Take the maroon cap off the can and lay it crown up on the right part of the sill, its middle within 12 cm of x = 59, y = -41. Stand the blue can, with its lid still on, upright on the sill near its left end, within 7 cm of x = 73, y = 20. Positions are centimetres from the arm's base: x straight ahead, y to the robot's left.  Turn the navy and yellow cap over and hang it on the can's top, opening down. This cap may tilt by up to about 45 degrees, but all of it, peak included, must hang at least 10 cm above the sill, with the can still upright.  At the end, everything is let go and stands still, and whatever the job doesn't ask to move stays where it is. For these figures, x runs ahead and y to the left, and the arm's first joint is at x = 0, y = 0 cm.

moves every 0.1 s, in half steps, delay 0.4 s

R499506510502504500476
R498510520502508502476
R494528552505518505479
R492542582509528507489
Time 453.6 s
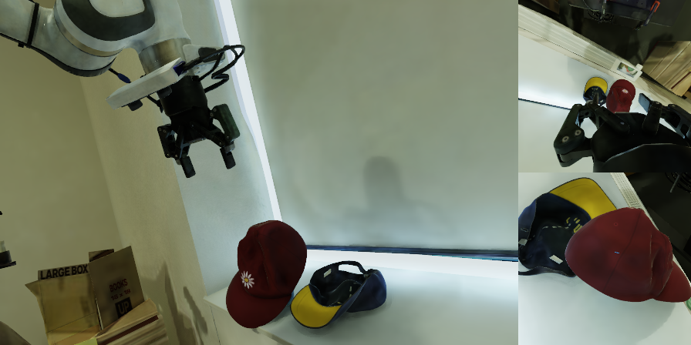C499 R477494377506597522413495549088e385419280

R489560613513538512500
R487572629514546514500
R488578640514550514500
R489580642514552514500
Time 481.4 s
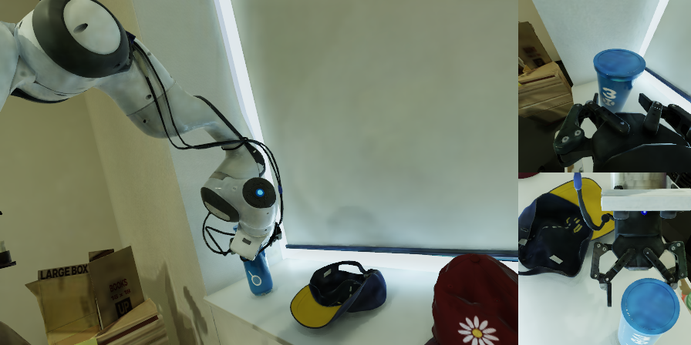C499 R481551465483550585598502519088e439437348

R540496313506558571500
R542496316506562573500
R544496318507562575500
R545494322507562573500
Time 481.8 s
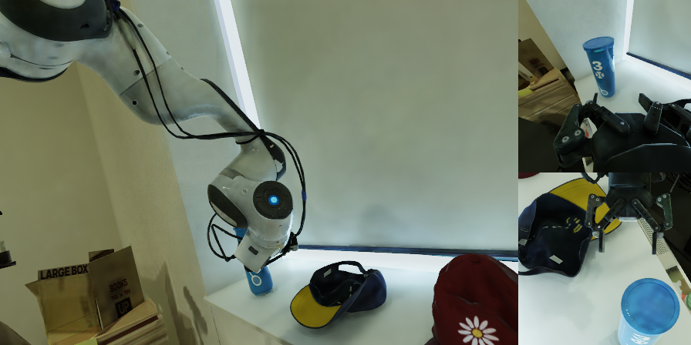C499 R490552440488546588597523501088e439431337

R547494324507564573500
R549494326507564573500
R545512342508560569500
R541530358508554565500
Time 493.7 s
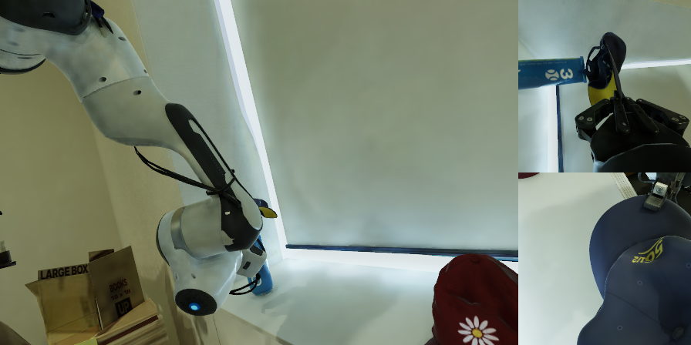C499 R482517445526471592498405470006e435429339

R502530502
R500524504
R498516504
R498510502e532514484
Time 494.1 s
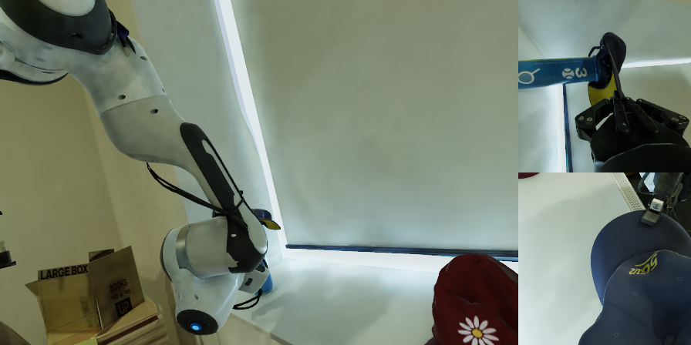C499 R483525445527471592498404471006e440434342

R496506500e528510481
R498504500
R498504498
R496504500
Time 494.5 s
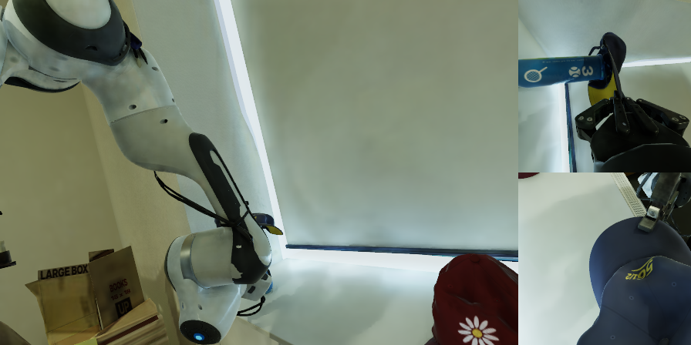C499 R483528446527471592498405470006e443437343

R496504502
R496504502
R500504500
hold
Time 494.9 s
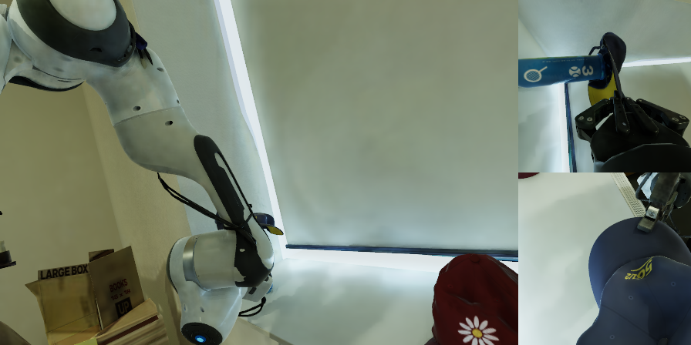C499 R483528445527470591497405470006e445437342

hold
hold
hold
hold
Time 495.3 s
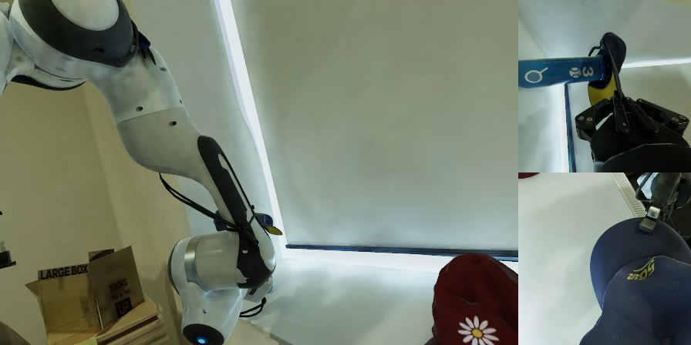C499 R483528445526470592497405469006e446438341

R500502502498500502540
R498502502498500502540
R498500500500500502540
R500498500500500502540
R500498498500500502535
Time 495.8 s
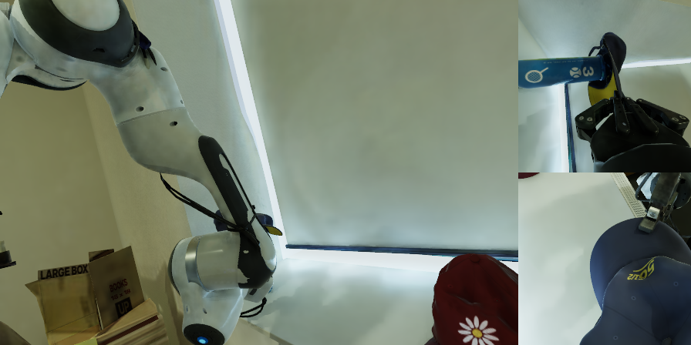C499 R483528445526470592497405470008e446438341

R500498498500500502526
R500498498500500502517
R500496498500500502507
hold
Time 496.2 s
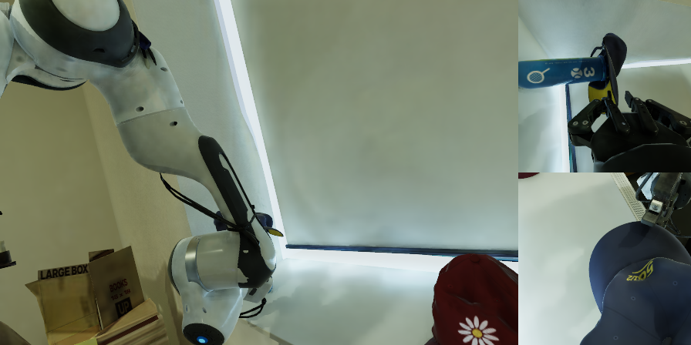C499 R483529446526471592498405470045e446438341

R500496498
R500496498
hold
hold
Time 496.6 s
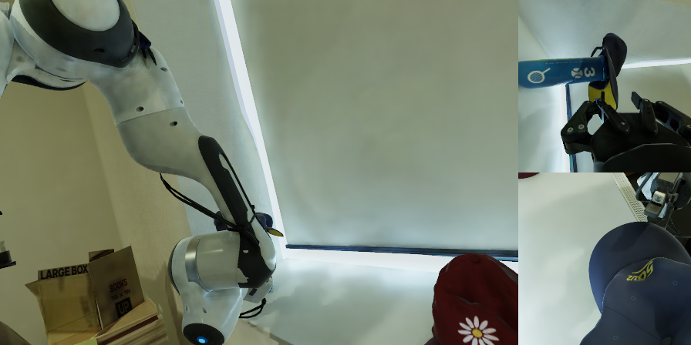C499 R483529446526471592498405470062e446438341

hold
hold
R498504496
R499506494
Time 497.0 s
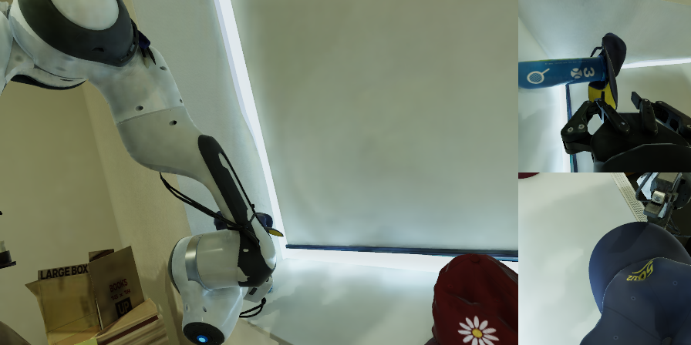C499 R483529446526471592499405470062e446438341

R496512483
R493518475
R489522454
R485524438e526512481
R481520425e531512477
R477516421507500495500
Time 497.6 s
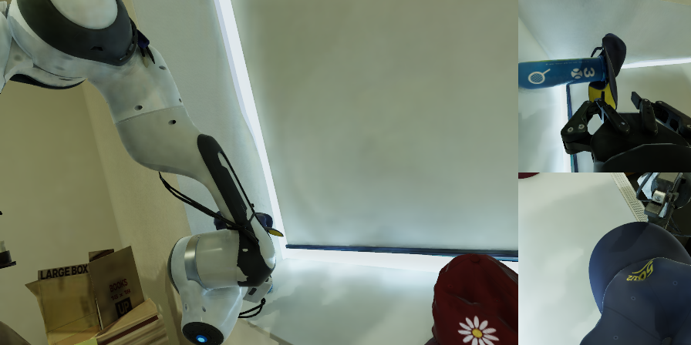C499 R482530445526472592499404471062e446437341

R478512429507500495500
R477508441507500493500
R481506459507500493500
R483502470507500493500
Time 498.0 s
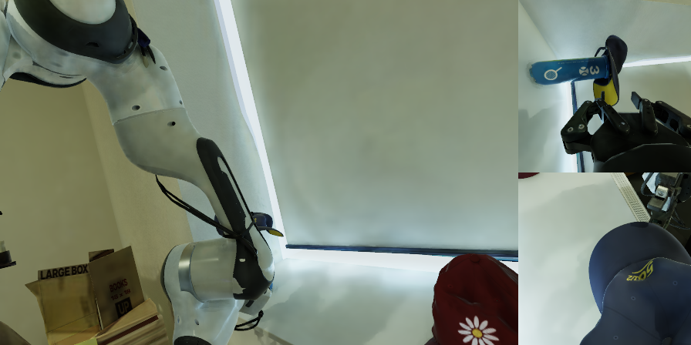C499 R481534437527474593501404473062e447437339

R488500480507498495500
R491498487507498495500
R493496489507498495500
R495496491507500495500
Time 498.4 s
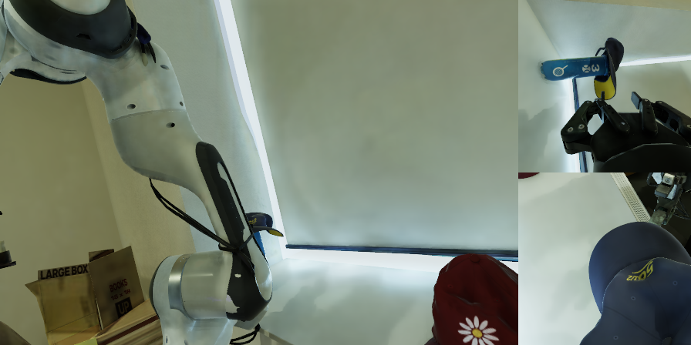C499 R479535430527474593501404473062e449438336

R495496491507500495500
R495496491507500495500
R497500492507500495500
R499504494
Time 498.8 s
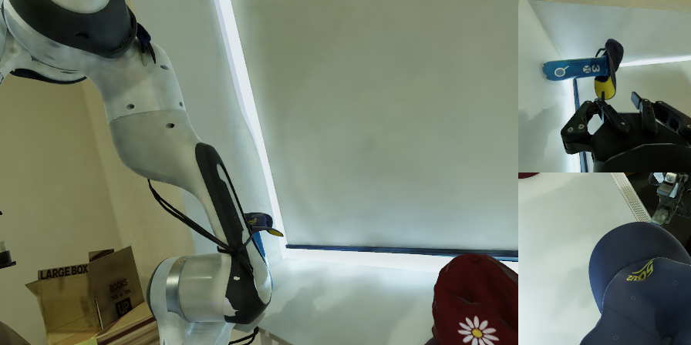C499 R479536429527474593501404473062e449438336

R500504498
R502504502
R502500504
R503498506
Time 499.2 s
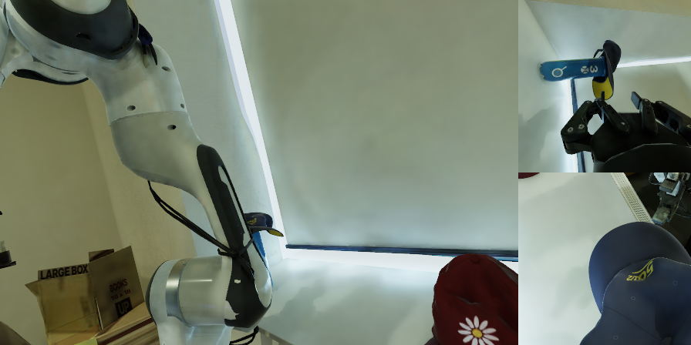C499 R478535428526471592499405470062e450438336

R503496506
R503498506
R502500504
hold
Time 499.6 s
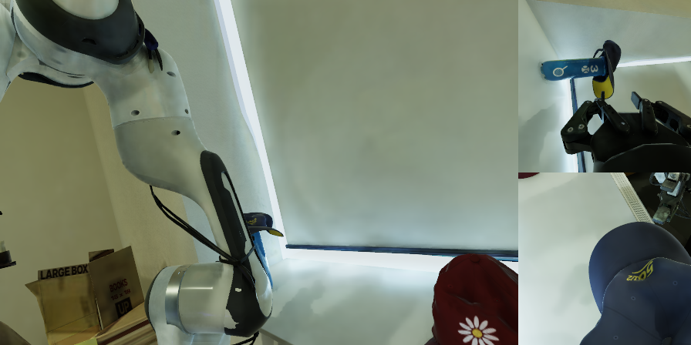C499 R478535428527470592498405469062e451440336

hold
R498502502
R498502502
R498502502
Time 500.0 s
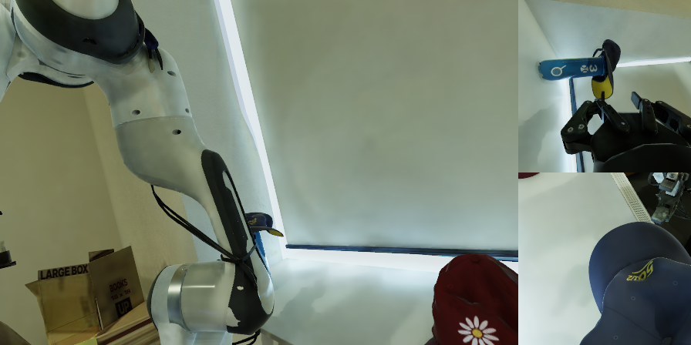C499 R478535428526470591498405469062e451440336

hold
hold
hold
hold
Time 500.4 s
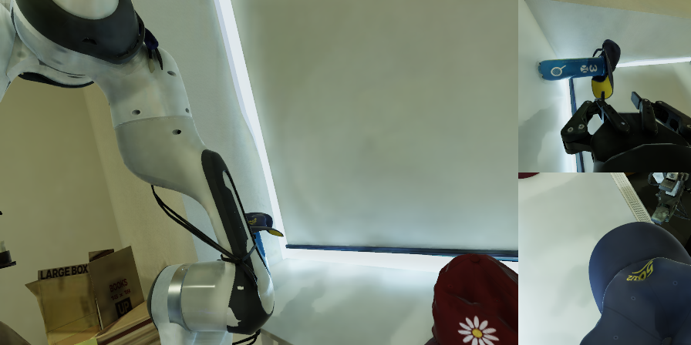C499 R478535428526470591498405469062e451440336

hold
hold
hold
hold
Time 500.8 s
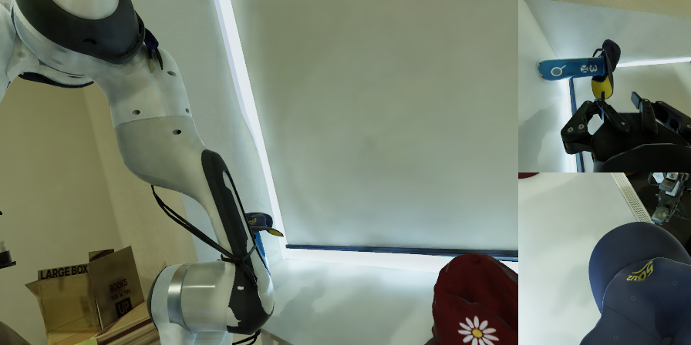C499 R478535428526470592498405469062e451440336

hold
hold
hold
hold
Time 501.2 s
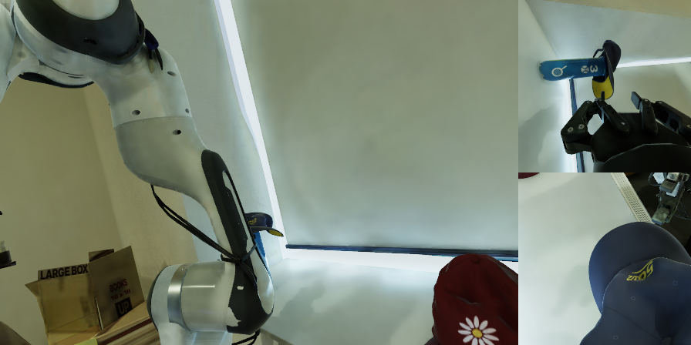C499 R478535428526470592498405469062e451440337

done
